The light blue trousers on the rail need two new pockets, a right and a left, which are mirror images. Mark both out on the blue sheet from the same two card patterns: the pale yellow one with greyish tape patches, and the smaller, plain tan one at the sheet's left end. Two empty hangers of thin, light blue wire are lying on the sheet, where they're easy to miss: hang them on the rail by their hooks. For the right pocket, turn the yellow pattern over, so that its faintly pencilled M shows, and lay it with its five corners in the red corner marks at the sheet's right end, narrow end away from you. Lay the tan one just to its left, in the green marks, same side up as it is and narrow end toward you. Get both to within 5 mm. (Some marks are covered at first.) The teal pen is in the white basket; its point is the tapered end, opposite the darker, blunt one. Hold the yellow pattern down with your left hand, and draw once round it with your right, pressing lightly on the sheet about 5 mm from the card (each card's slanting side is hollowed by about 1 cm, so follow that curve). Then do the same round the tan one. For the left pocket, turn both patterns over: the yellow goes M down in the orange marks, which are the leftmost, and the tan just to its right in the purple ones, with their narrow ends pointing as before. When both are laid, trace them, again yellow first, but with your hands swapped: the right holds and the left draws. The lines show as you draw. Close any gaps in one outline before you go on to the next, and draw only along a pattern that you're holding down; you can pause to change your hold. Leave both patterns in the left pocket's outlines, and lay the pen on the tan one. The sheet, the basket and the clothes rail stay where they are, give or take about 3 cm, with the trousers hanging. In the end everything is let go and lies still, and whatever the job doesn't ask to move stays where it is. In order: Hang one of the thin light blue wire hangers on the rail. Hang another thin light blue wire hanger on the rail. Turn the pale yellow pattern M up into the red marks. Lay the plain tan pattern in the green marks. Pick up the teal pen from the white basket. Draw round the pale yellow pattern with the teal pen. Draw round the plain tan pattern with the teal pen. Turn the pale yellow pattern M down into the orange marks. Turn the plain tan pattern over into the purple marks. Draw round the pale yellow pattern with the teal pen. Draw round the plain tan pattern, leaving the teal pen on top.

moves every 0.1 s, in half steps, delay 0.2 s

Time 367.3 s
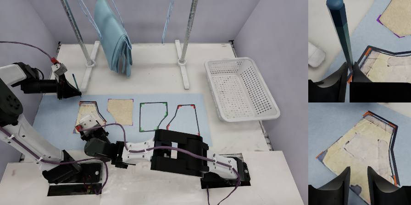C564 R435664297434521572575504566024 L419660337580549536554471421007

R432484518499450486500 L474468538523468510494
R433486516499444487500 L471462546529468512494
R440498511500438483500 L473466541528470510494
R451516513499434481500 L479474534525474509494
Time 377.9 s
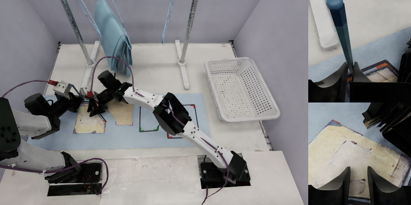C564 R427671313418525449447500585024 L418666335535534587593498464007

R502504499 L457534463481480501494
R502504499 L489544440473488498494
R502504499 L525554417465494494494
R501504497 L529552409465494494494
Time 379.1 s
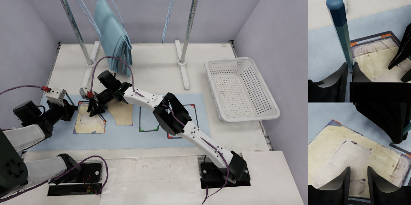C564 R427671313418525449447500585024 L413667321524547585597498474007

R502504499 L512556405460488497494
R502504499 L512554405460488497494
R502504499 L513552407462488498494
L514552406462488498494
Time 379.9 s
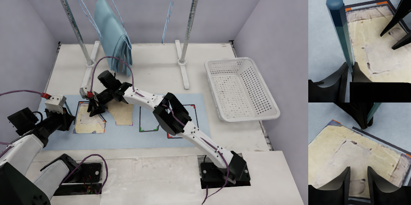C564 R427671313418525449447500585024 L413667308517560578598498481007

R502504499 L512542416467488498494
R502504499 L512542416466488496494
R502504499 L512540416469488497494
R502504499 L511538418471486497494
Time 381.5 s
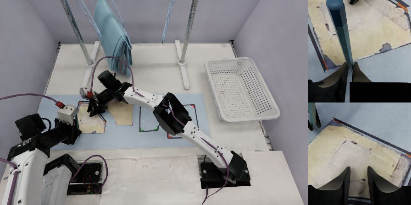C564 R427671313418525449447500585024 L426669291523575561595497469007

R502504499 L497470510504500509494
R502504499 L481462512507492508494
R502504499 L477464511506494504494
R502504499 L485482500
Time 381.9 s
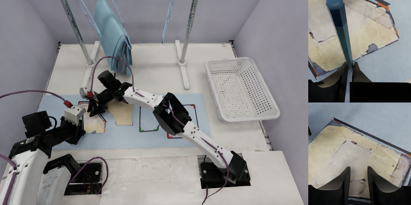C564 R427671313418525449447500585024 L429667292527576559592498460007

R502504499 L492500490495496498494
R502504499 L500506489
R502504499 L501504491
R502504499 L502504493
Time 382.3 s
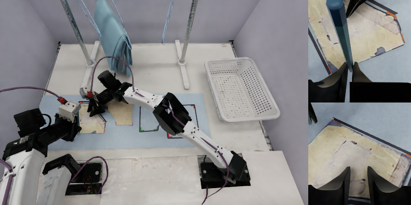C564 R427671313418525449447500585024 L427663294524574563593501463007

R502504499 L502504493
R502504499 L502502495
R502504499 L502502495
R502504499
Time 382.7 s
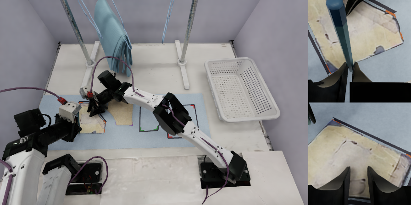C564 R427671313418525449447500585024 L427663293525575562593501462007

R502504499
R502504499
R502504499
R502504499 L528492506506508498494
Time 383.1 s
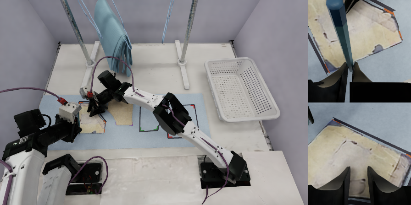C564 R427671313418525449447500585024 L427663293525575561592500462007

R502504499 L558482509513516495494
R502504499 L566480510515518494494
R502504499 L570480526519512488494
R502504499 L563488540518502484494
R502504499 L560494547517498483494
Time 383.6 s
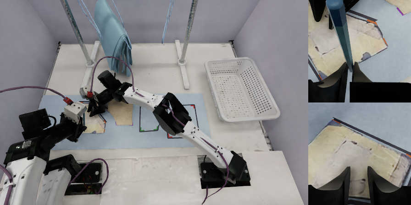C564 R427671313418525449447500585024 L434660294532570564588503453007

R502504499 L561494556519502488494
R502504499 L558494559520502492494
R502504499 L552500555517504495494
R502504499 L540512551508502499494
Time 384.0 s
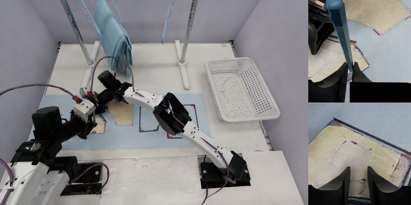C564 R427671313418525449447500585024 L445657298543563565583500445007

R502504499 L525516548504500500494
R502504499 L519518542501500502494
R502504499 L515512539503500503494
R502504499 L511498534507500502494
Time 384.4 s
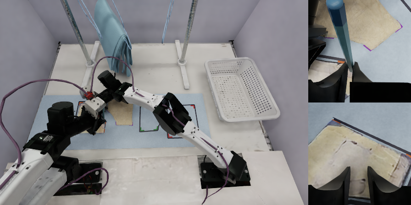C564 R427671313418525449447500585024 L454660302549562561578498438007

R502504499 L508492536512498502494
R502504499 L505490535513496501494
R502504499 L505494535513496501494
R502504499 L505498535513496499494
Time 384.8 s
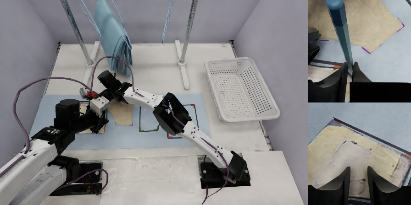C564 R427671313418525449447500585024 L455664304550565557577496436007

R502504499 L504502531511496500494
R502504499 L504502526511496500494
R502504499 L502500521509496501494
R502504499 L501498514509494501494
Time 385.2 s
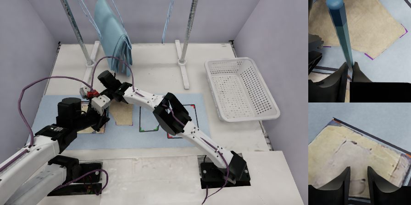C564 R427671313418525449447500585024 L456665306551564558577497436007

R502504499 L500500511507494502494
R502504499 L499502509505494502494
R502504499 L498502507505494502494
R502504499 L498504505503494501494
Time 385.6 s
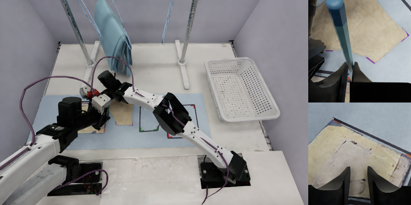C564 R427671313418525449447500585024 L457664308551563559576499435007

R502504499 L496506501
R502504499 L496502501
R502504499
R502504499
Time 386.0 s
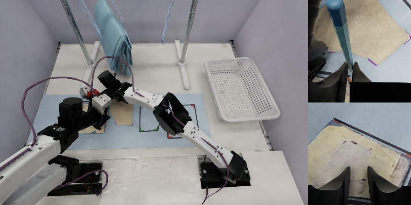C564 R427671313418525449447500585024 L456665309549562561578500437007

R502504499
R502504499
R502504499 L499522496
R502504499 L497542493500504500494
L491546471490504502494
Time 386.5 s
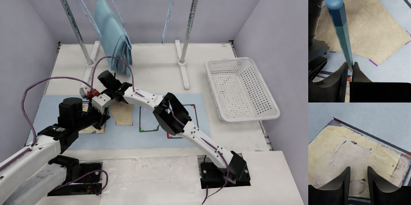C564 R427671313418525449447500585024 L456665309549562562578500438007

R502504499 L487534456484502502494
R502504499 L487534423470506512494
R502504499 L486538400461512520494
R502504499 L488542395461516520494
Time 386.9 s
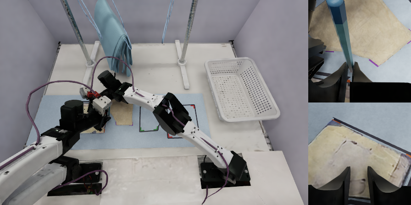C564 R427671313418525449447500585024 L456668308549561562578500438007

R502504499 L488544395461518520494
R502504499 L490546392462520517494
R502504499 L494546386462524513494
R502504499 L487546387464522517494
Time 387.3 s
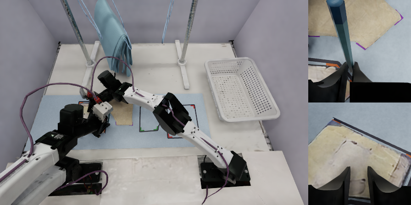C564 R427671313418525449447500585024 L456668301550566556575499434007

R502504499 L479546388465518520494
R502504499 L462536425469502521494
R502504499 L439526466475486523494
R501504497 L428518498478474521494
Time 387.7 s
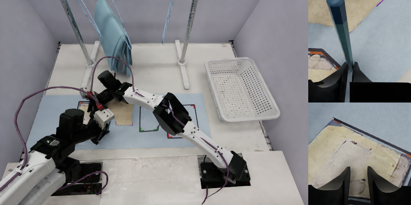C564 R427671313418525449447500585024 L457668292552570549570499428007

R502504499 L424516498481466523494
R502504499 L429514489485466521494
R502504499 L432514480484466519494
R502504499 L428518475481460516494
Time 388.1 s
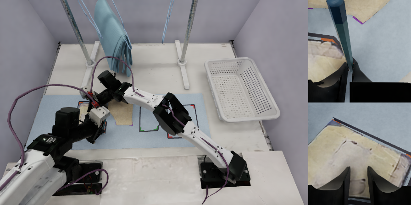C564 R427671313418525449447500585024 L451669293543575551577499436007

R502504499 L431516478479460513494
R502504499 L435516478478460511494
R502504499 L433516477476460510494
R502504499 L434516475475458508494
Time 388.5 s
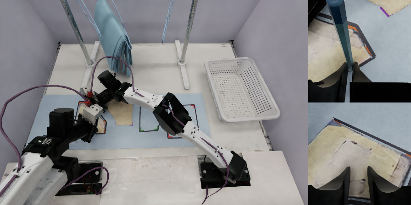C564 R427671313418525449447500585024 L442669294531577556587502450007

R502504499 L434516475481458507494
R501504497 L434514475486458508494
R502504499 L434514479491460506494
R501504497 L437514482495460504494
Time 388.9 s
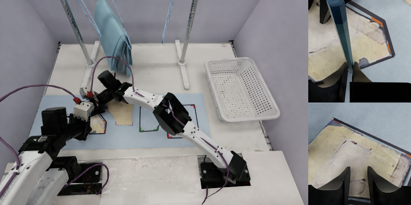C564 R427671313418525449447499585024 L434669295518579558595501468007

R502504499 L444512483498462501494
R501504497 L447512485500462500494
R502504499 L448512484501462497494
R502504499 L450512483500464496494
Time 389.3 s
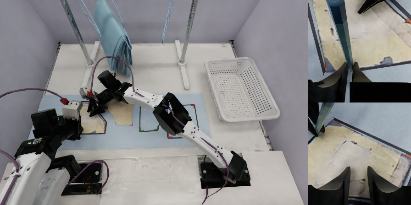C564 R427671313418525449447499585024 L424669295505578562599503488007

R502504499 L452512482500466496494
R501504497 L455512483500468496494
R501504497 L455512485500468496494
R502504499 L456512487500468496494
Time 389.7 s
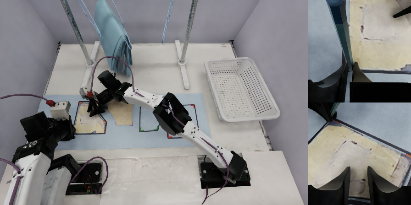C564 R427671313418525449447499585024 L416669294493576564600504506007

R502504499 L471514488499478496494
R502504499 L495494493497496493494
R501504497 L514474499498512490494
R502504499 L520466501499512492494
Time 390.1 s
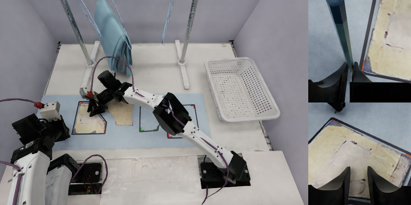C564 R427671313418525449447499585024 L409669294483574565597503523007

R502504499 L517456504500508496494
R502504499 L510464504
R502504499 L511476500
R501504497 L506484500
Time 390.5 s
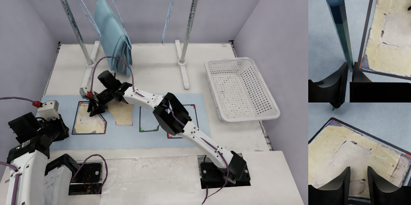C564 R427671313418525449447499585024 L410666294486575565598501521007

R501504497 L504486500
R501504497 L503484501
R502504499 L501484502
R502504499 L501486502
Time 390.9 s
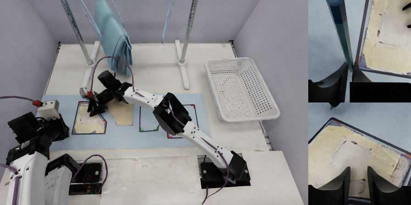C564 R427671313418525449447499585024 L411665294486574565598500520007

R502504499 L500494500
R502504499 L502500499
R502504499
hold
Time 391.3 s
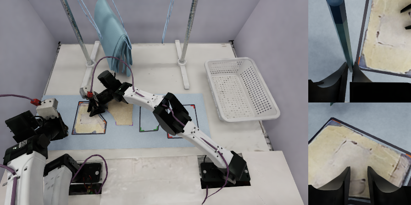C564 R427671313418525449447499585024 L411663294486574566598500520007

R501504497
R501504497
R501504497
R495480504504500505500
R488456509510500513500
R488456509510500513500
R488458507509500512500
R488458507509500512500
R488458509509500512500
R488458509509500512500
R488458509509500512500
R488458509509500512500
R490460508509500512500
R490460508509500512500
R490462508509500512500
R491464506508500510500
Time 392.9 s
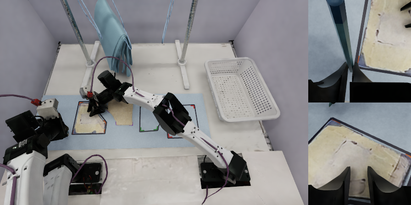C564 R427671313417526450448499585024 L411663294487575565598500520007

R494466502506498509500
R496466500503498507500
R497468499502498506500
R497470497
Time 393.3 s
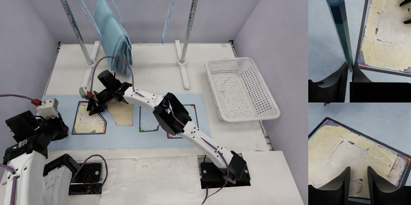C564 R426671314416526452449495586024 L411663294487575565598500520007

R499476496
R500490496
R503502497
R505510496
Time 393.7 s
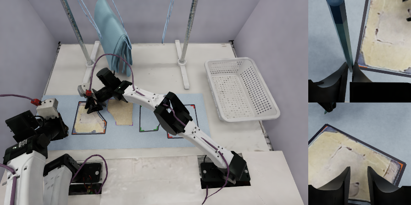C564 R425666315416524452449492586024 L411663294487575565598500520007

R505510496
R504510494
R502510495
R502510495
R503510497
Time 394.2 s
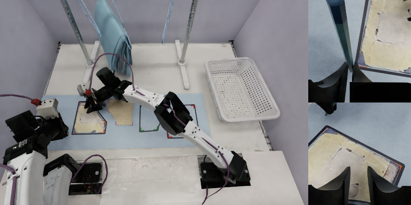C564 R425665315416524452449492585024 L411663294487575565598500520007

R502510499
R502508499
R502506499
R500506500
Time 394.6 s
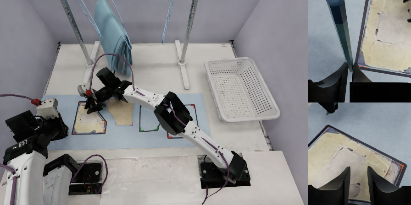C564 R426666315416524451448492585024 L411663294487575565598500520007

R515496505 L521492522505508502494
R530488510 L538484543510516503494
R541478512500500496500 L552478561513520506494
R550460519 L542470569520508507494
R557448525509498505500 L533466573527498509494
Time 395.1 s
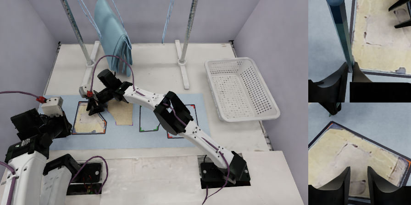C564 R428669313417525450448497585024 L416662298493573568599500510007

R566452521509496507500 L526460578533490508494
R552466518509496507500 L513464566531486507494
R558480511506496504500 L521472558527488509494
R563486507 L532480554525492509494
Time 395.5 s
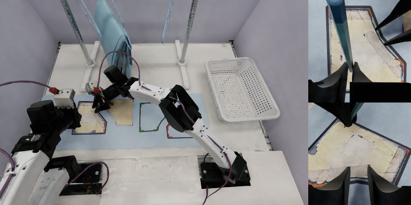C564 R435664315417526450448496585024 L425658307499566575600501500007

R577488504499496498500 L549482554526498511494
R564480509 L537488544521496509494
R562474521501500504500 L537496533522494511494
R563478523500502504500 L544500524522496511494
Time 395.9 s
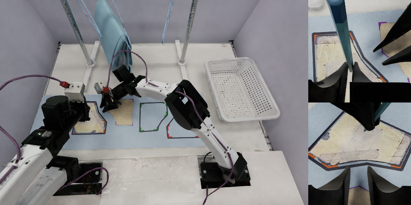C564 R446663316418527450447496584024 L436654316503556583600504494007

R569484522496502501500 L561504519522500513494
R553486520 L537510511517496510494
R543484526497502503500 L531512507515492511494
R539486528 L534508504517492510494
